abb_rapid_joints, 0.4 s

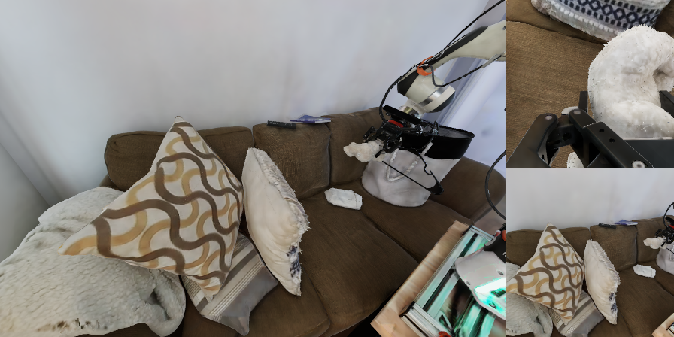R joints -39 20 4 -120 39 113 28, 480 -167 424, 10 66 -75, 99 -1 13, 69. Camera 141 673 791, 69 -45 -56, -51 -86 6
MoveAbsJ [-38.6,20.2,3.8,-119.9,38.9,113.3,27.8], vmax, fine, tool0;
g_MoveTo 68.9;

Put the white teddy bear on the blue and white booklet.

MoveAbsJ [-38.0,18.0,5.3,-115.3,48.7,117.7,44.1], vmax, fine, tool0;
g_MoveTo 29.1;
